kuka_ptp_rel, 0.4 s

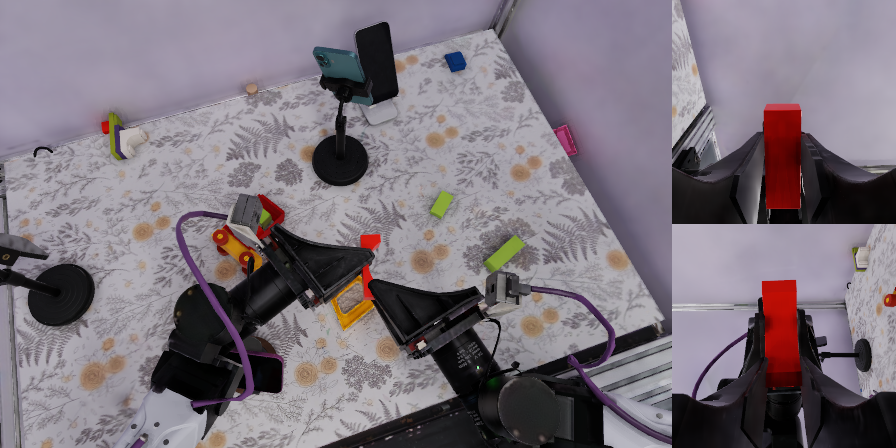R joints 61 48 23 25 48 91, 234 -88 274, 97 23 0, 0 0 -100, 25. L joints -41 92 51 42 29 -88, 278 -75 276, 36 -93 1, -4 0 100, 25. Camera 149 -6 782, 33 -10 -94, -30 -95 0

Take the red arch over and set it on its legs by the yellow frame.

R: PTP_REL {A1 -0.19, A2 0.35, A3 -0.17, A4 0.90, A5 -0.09, A6 0.19}
R: GRIP(59.9)
L: PTP_REL {A1 -0.03, A2 0.25, A3 0.12, A4 0.02, A5 -0.01, A6 0.07}
L: GRIP(0.0)
